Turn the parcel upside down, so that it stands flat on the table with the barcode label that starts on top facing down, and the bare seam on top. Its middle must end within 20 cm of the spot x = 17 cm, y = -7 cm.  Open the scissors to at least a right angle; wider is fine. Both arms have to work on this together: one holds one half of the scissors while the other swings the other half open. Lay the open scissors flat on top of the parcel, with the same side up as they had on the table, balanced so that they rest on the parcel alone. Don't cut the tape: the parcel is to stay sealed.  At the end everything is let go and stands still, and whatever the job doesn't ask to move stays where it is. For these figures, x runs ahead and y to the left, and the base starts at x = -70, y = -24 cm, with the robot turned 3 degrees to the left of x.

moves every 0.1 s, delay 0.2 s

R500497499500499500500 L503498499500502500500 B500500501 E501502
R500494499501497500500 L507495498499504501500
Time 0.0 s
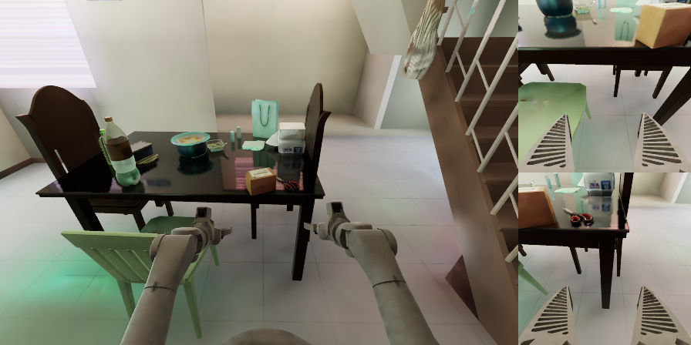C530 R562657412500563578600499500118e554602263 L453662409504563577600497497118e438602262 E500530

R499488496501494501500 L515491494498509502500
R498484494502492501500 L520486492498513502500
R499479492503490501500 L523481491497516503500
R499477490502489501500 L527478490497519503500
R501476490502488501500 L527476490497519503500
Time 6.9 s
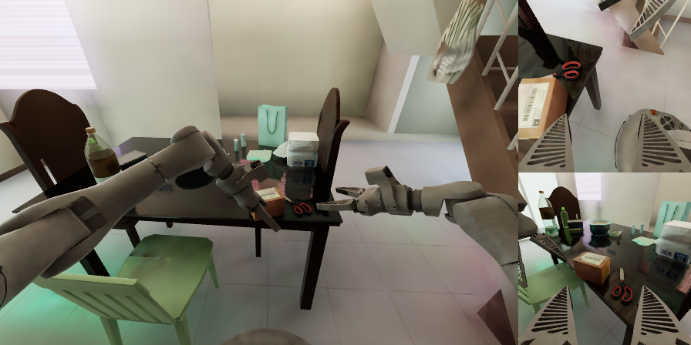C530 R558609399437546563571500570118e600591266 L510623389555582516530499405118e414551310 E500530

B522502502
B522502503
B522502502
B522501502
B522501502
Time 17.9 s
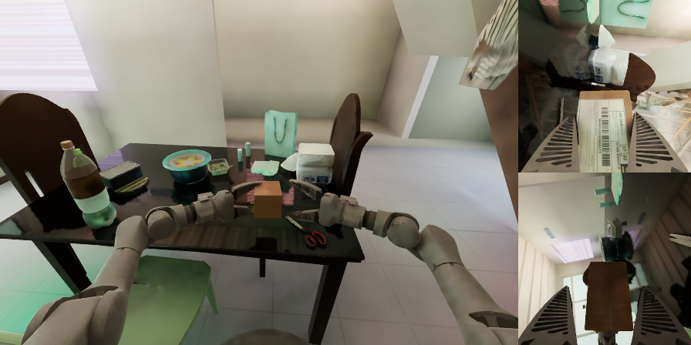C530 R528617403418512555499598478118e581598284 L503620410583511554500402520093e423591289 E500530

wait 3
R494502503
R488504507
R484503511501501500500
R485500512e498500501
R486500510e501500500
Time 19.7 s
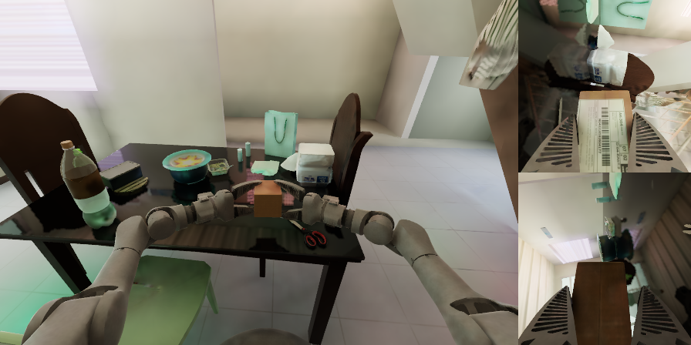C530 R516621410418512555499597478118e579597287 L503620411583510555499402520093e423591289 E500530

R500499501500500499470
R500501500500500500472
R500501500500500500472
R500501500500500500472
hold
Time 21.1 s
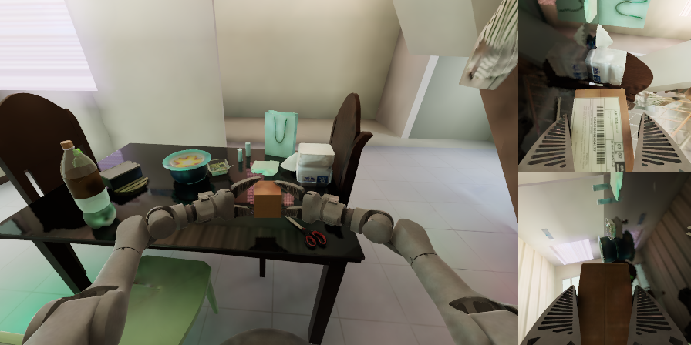C530 R516620411418512556499597478099e578597287 L504619411583510555499402519118e424591289 E500530

L499502500
L494500498
L490499495
R500499500501500499490 L480498487
R500500500501499498490 L473498481501500501500e478499482
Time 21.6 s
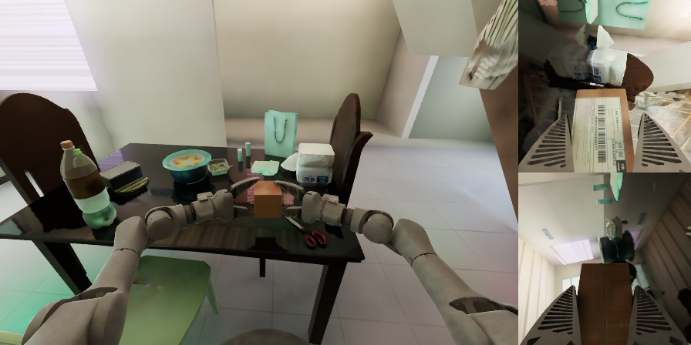C530 R516620411418512556499597478099e578597287 L502619410583510555499402519118e423592288 E500530

R499500500503497495490 L472499481503501505500e472495482
R498501500505495493490 L469504483504501509500
R497500501508492490490 L477500489506502512500
R497501501509491487490 L487500492508503514500
R498498503510491486490e516482519 L491501496510504516500e477485496
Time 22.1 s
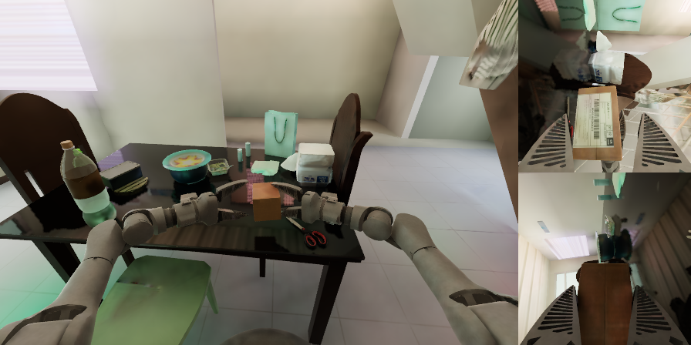C530 R514622410416516552508598482099e580595290 L490617403583513554506401514118e414590281 E500530

R498498503511491486490e515482518 L493499496510504516500e474482496
R503499506511491486490 L487501499510502517500
R500498506511491486490 L489501499511503516500
R498497505511491486490 L493501498511504516500
R497497504511491487490 L494499498510504516500e482483496
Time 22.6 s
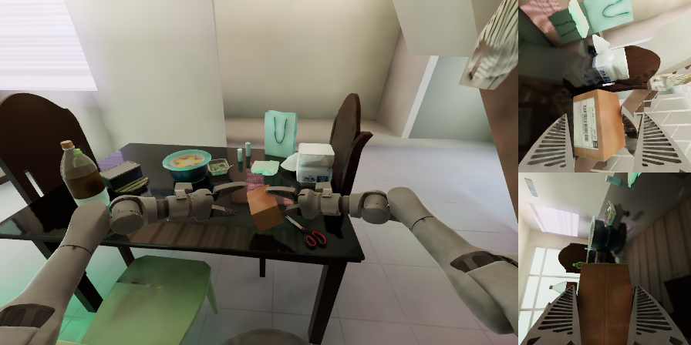C530 R512625409414530541533594502099e585587298 L486617401581526553532405497118e405585279 E500530

R497497504510490487490 L494498498510503516500e480481495
R498497505511490486490 L489499499511502517500
R498496506511491486490e507484512 L491500498511503517500
R497497505511491487490 L494500497510504516500
R498497506511491486490 L494499498510504516500
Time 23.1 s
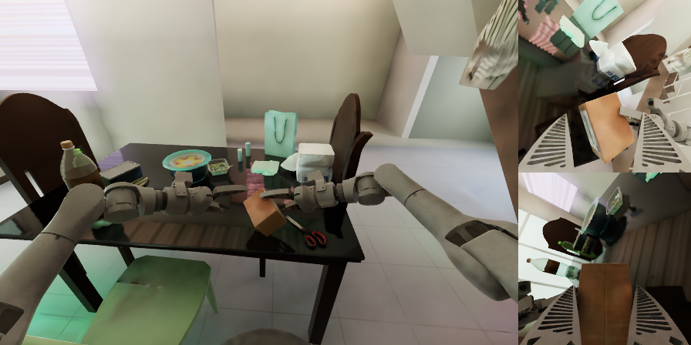C530 R509627408416545531553581524098e586580305 L483616400575538554556420478118e398579276 E500530

R497497506511491486490 L494499498510504516500
R495497504511490487490 L494499498511504516500e488485495
R495498504511490487490 L494499498511504515500e488485494
R495497505511490487490 L492498498511503516500
R495497504511490487490 L493499498510503516500
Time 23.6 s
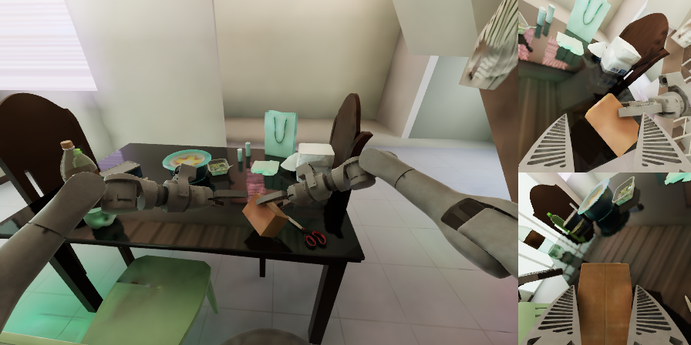C530 R507630408424560526564561546098e587574310 L480616399567548556573444461118e394574275 E500530

R494497504511490487490 L493500497510503516500
R493498503511490486490 L493499498510504516500
R493498503511490486490 L494499498510504516500
R494498503511490486490 L493498499511504516500
R495500503511490486490 L494497499510503514500
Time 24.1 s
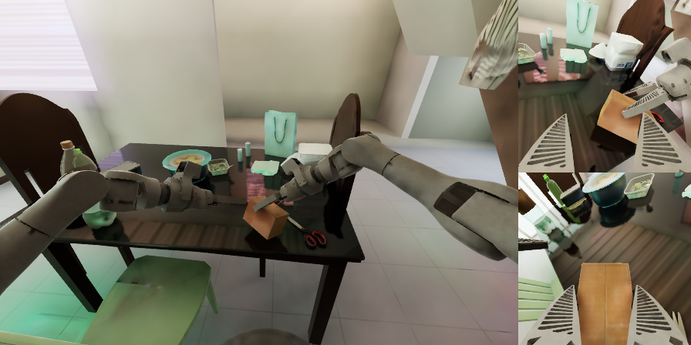C530 R505632408436573525566535566098e586570313 L477615398557555562582473449118e390568272 E500530

R495500504511490487490 L495499497508503513500
R495502504509491488490 L496500499506502509500
R495504504508492490490 L497499500504501506500
R495500503505495495490 L499500500502500503500
R497501502503498498490
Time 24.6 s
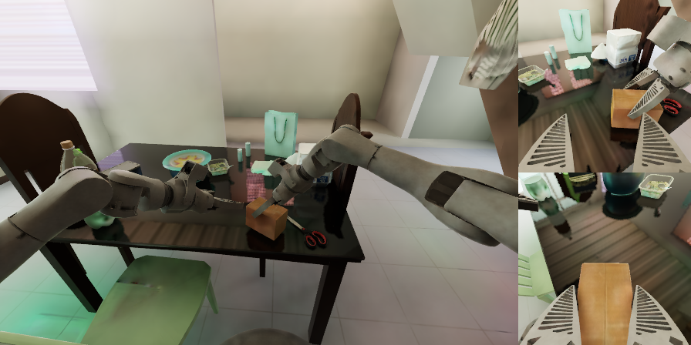C530 R503635408450582528559509580098e585566316 L474614397548557567582497443118e387564271 E500530

R498504502502498498490
R498506502502498498490e501498501
R499504502
R499499504
R500502503
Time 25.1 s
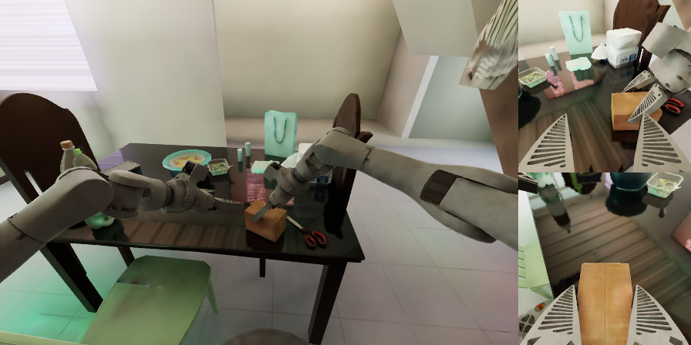C530 R502638408453583529556503583098e584566316 L474614397547557567582499443118e387564271 E500530

R499504502
R499504502
R499503501
hold
hold
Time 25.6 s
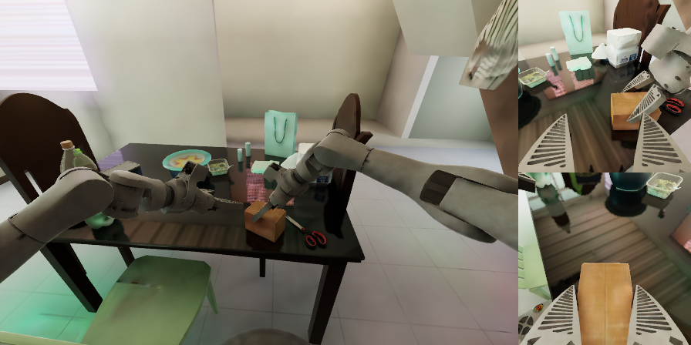C530 R502639409453583529556503583098e584566316 L474614397547557568582500443118e387564271 E500530

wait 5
R501500501501500499523
R501500501501500499523
R501500499500500500520
R501501499
hold
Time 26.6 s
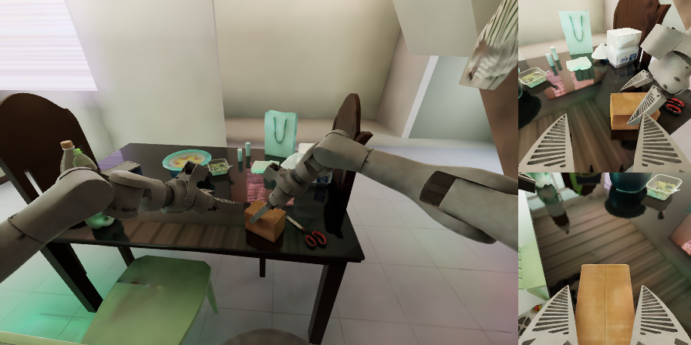C530 R502639409453583530556501583117e584566316 L474614397547557568582500443118e387564271 E500530

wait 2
R501496499
R503492498
R509483496
R512476494
R521475493502501501500
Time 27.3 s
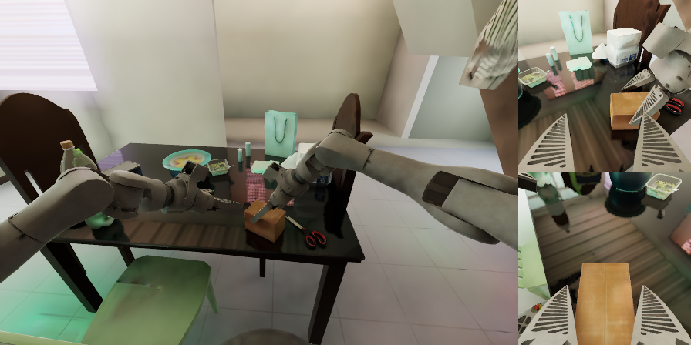C530 R503638408453583530555501583118e586566315 L474614397547557568582500443118e387564271 E500530

R529478492502501503500
R524490493
R526497494501502503460
R528498493503502505460
R535502493503503504460
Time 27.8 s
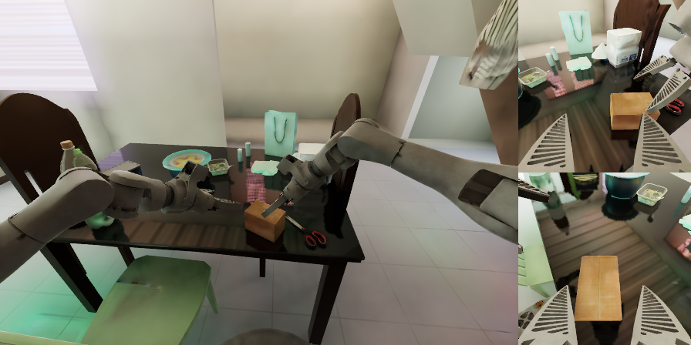C530 R513628406451581533556501583109e597564311 L474614397547557568582500443118e387564271 E500530

R536507493503503504460
R536509493503502504460
R535511492503502504476
R533514493503502505493
R532518492502502505500
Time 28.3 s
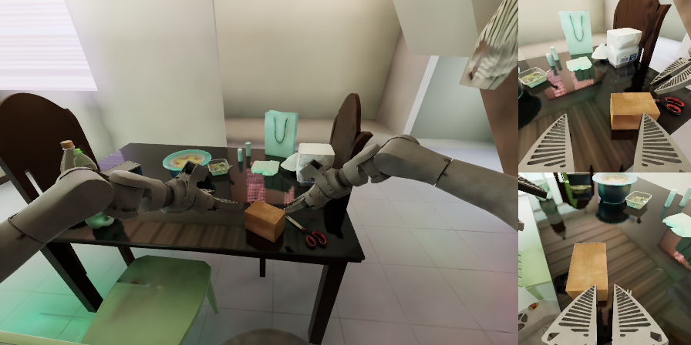C530 R529629403447575540559500580024e612566298 L474614397547557568582500443118e387564271 E500530

R532520492502503504500
R532521494502503504500
R531523493502502505500
R529521494502502504500
R520515495502502502500
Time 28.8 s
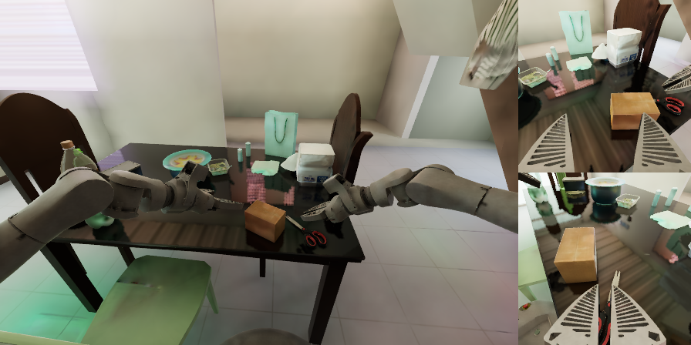C530 R544638401443568545562500578019e620568285 L474614397547557568582500443118e387564271 E500530

R516512496501501502500
R515511498501501502500
R515511498501501502500e500508490
R512510496e499508491
R509511495500500501500
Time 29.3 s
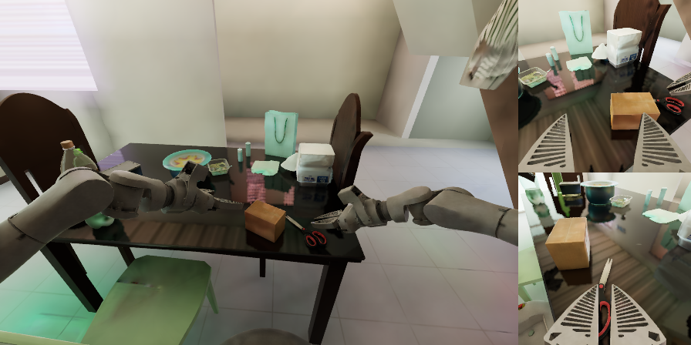C530 R554644399441564549564500577019e623569278 L474614397547557568582500443118e387564271 E500530

R506508496501500501500
R505503499
R506503499
R506503500501501501500
R506503500
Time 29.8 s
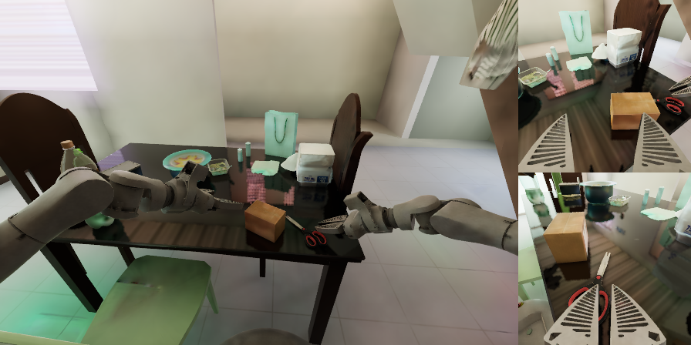C530 R557647398440563550564501577019e623571275 L474614397547557568582500443118e387564271 E500530

R506503500
R504501501
hold
hold
hold
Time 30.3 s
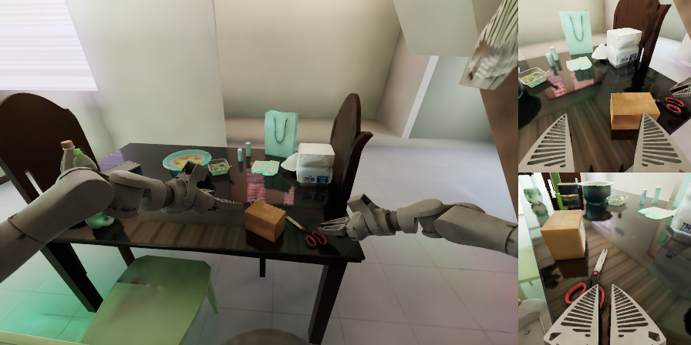C530 R560649398440562551565500576019e623572274 L474614397547557568582500443118e387564271 E500530

R498503500
R498507500
R497510500
R498507500
R498506500
R499506501
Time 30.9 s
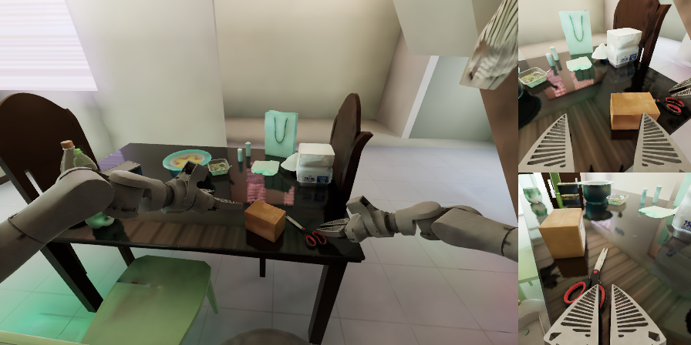C530 R559651398440562551565501576019e622573275 L474614397547557568582500443118e387564271 E500530

R499507501
R498507501
R498506501
R498505500
R499503500
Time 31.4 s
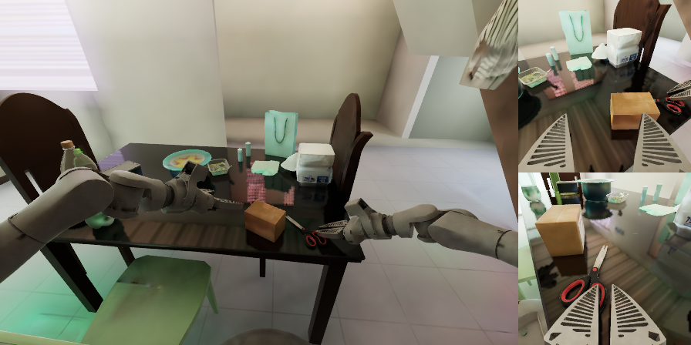C530 R559654399440562551565501576019e621575275 L474614397547557568582500443118e387564271 E500530

hold
hold
hold
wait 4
R500500500500501500481
R500500500500501500481
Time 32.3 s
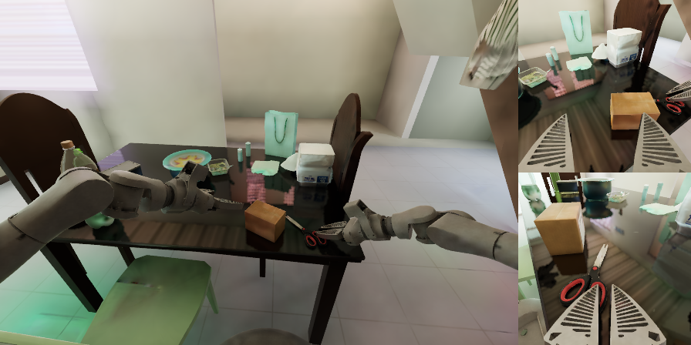C530 R558655399440562551565501576019e620575276 L474614397547557568582500443118e387564271 E500530

R500500500500500500492
R501500501500500500492
R501500501500500500492
R500496500 L502500500500500500460
R499493500 L504501500500499500460
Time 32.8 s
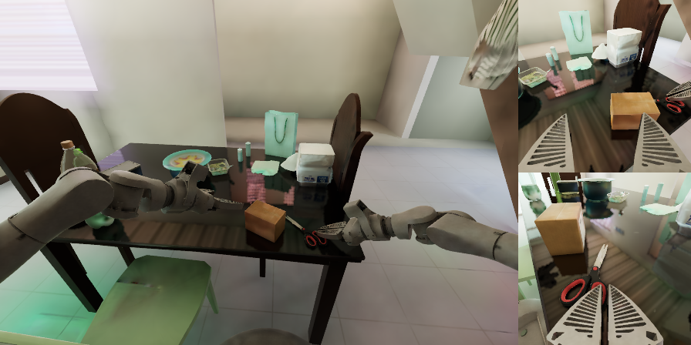C530 R558655398440562551565500576009e620575275 L474614397547557568582500443118e387564271 E500530

R495481501500502500492 L510501501500498500460
R492470503500504501492 L516501501499498500460
R489465502500505501492 L519500500499498499460
R488465501500505500492 L519498501500497499476
R486466500500504500492 L518499501499498500493
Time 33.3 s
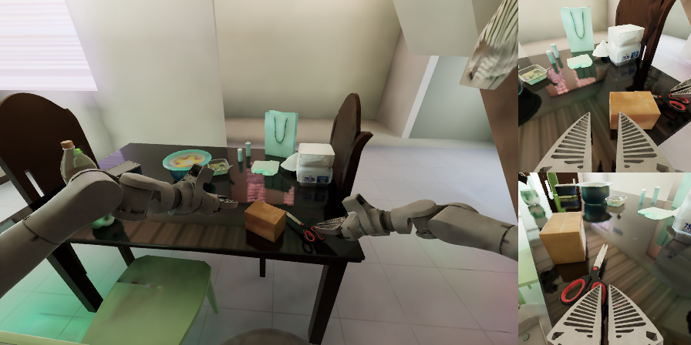C530 R556647399442562553568501574009e623572274 L477617397544558568584500446035e390568274 E500530

R483468500500506500492 L519499501499498500500
R479469501501508500492e501500499 L518498502500497500500
R479475499501506500492e498504500 L518499501e508504511
R471491494498508500492 L519500500499498499500e507501512
R465493497498511500492 L515498504500497499500
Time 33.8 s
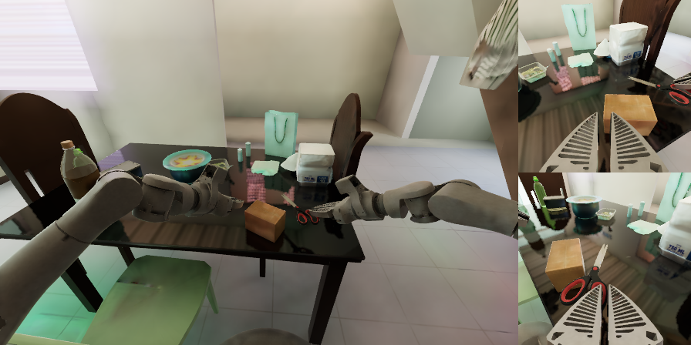C530 R548630401448561560576500565009e625568274 L485618397540559570587500450019e396575279 E500530

R465491498500509501492 L514498504
R464494500501509501492 L514501503500498499500
R463498501500512501492 L513503503500497500500
R459500498499511501492 L514504501499498499500e508502510
R470499497500506501492e473525508 L510502500e502497507
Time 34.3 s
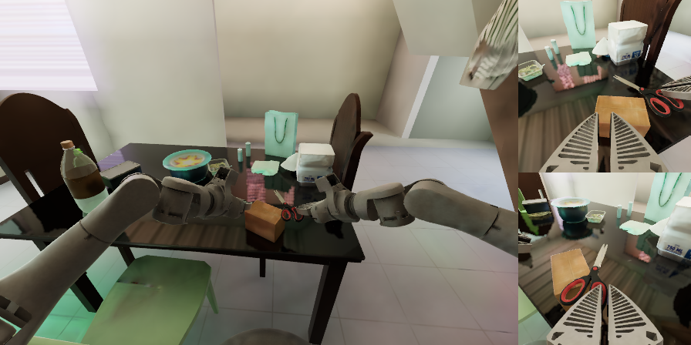C530 R535628401462562568587500549009e619576277 L491620398537560571589500454019e400577283 E500530

R475497499500505502492e475521505 L505499504500498500500
R479501500500506501492 L505501503
R478501498500505501492 L508502501
R481501498500504501492 L505502501
R485500499499503501492 L503500503501499499500
